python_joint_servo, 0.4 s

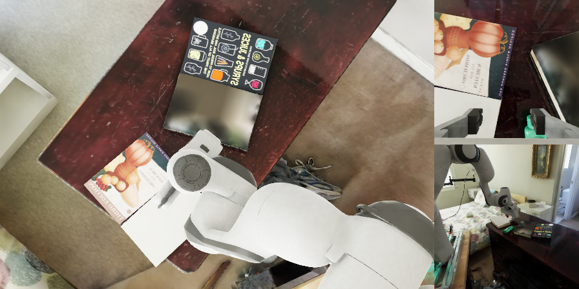R joints 26 32 3 -124 -12 165 56, 506 293 82, 15 5 -99, 48 -88 2, 56. Camera 375 269 1340, 12 -5 -99, -41 -91 0
arm.servo_j([0.447, 0.561, 0.060, -2.171, -0.208, 2.881, 0.975])
arm.gripper.move(0.056)

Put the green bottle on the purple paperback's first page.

arm.servo_j([0.241, 0.455, 0.150, -2.341, -0.196, 2.797, 0.722])
